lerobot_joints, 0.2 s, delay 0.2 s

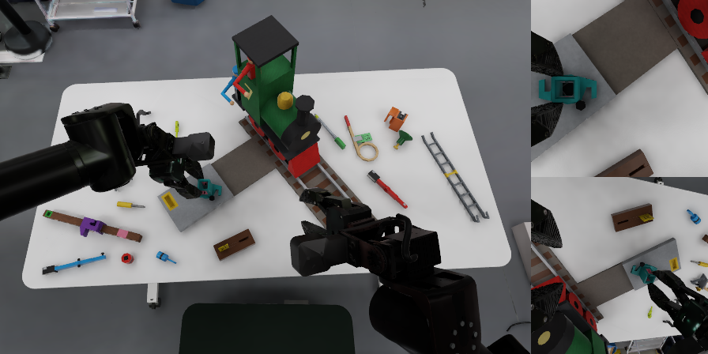R joints -2 -35 30 -149 60 42 82, 362 -80 201, 46 42 -78, 84 8 54, 42. L joints -87 45 -108 -93 33 34 -45, 475 165 56, 0 -29 -96, -100 2 0, 30. Camera 161 -12 856, 39 1 -92, 0 -100 -1
{"right_j1.pos": -2.0, "right_j2.pos": -34.9, "right_j3.pos": 29.9, "right_j4.pos": -149.5, "right_j5.pos": 59.6, "right_j6.pos": 42.2, "right_j7.pos": 81.7, "right_grip.pos": 45, "left_j1.pos": -87.0, "left_j2.pos": 45.0, "left_j3.pos": -108.0, "left_j4.pos": -92.9, "left_j5.pos": 33.4, "left_j6.pos": 33.6, "left_j7.pos": -45.5, "left_grip.pos": 32}

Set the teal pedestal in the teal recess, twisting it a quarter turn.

{"right_j1.pos": -2.0, "right_j2.pos": -34.9, "right_j3.pos": 29.9, "right_j4.pos": -149.5, "right_j5.pos": 59.6, "right_j6.pos": 42.2, "right_j7.pos": 81.7, "right_grip.pos": 46, "left_j1.pos": -86.1, "left_j2.pos": 42.4, "left_j3.pos": -109.0, "left_j4.pos": -84.4, "left_j5.pos": 21.6, "left_j6.pos": 15.2, "left_j7.pos": -56.4, "left_grip.pos": 0}
